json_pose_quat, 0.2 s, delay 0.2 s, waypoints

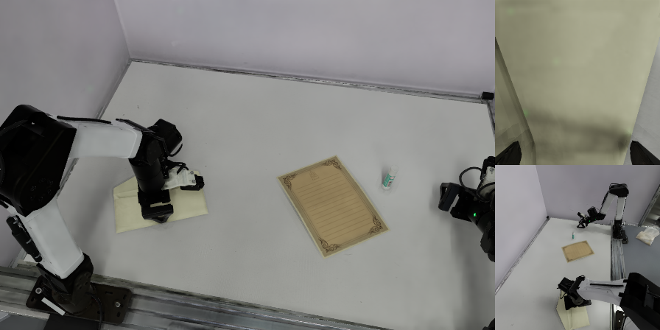R 381 -406 50, 85 5 -52, 3 99 15, 92. L 254 306 20, 2 0 -100, -92 -39 -2, 91. Camera -215 9 863, 59 10 -80, 16 -99 0
{"right": {"position": [0.381, -0.406, 0.050], "rotation": [0.484, 0.051, 0.871, 0.058], "gripper": 0.092}, "left": {"position": [0.254, 0.306, 0.020], "rotation": [0.006, -0.834, 0.551, -0.010], "gripper": 0.091}}

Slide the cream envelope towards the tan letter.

{"left": {"position": [0.247, 0.306, 0.025], "rotation": [0.005, -0.834, 0.552, -0.002], "gripper": 0.092}}
